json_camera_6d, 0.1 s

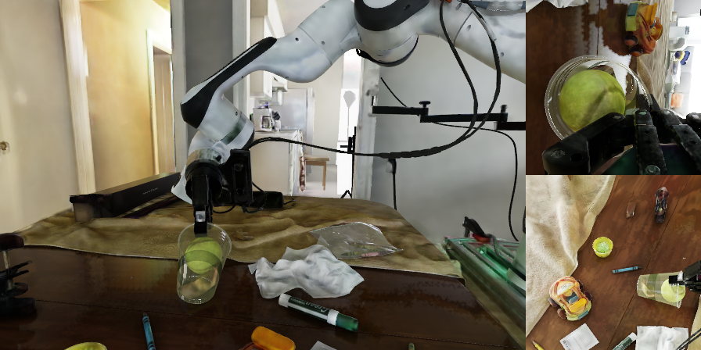R -107 94 524, 12 54 -83, -2 -84 -55, 5. Camera 283, 0 -99 -17
{"arm": {"position": [-0.107, 0.094, 0.524], "rotation": [0.993, -0.077, 0.089, -0.016, -0.838, -0.545], "gripper": 0.005}}

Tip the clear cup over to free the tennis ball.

{"arm": {"position": [-0.091, 0.099, 0.530], "rotation": [0.992, -0.064, 0.104, 0.012, -0.799, -0.601], "gripper": 0.019}}
